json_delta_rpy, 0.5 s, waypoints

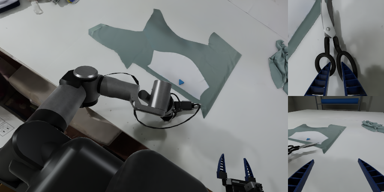R 342 -413 153, 89 37 -26, 38 -92 0, 102. L 395 -80 46, 26 -38 -89, -81 -59 1, 25. Camera 113 88 877, 31 -3 -95, 54 -82 20

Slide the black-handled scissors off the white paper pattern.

{"left": {"position": {"x": -66.2, "y": -64.4, "z": -18.9}, "rotation": {"roll": 0.0, "pitch": -0.3, "yaw": -3.9}, "grip": 0.00}}
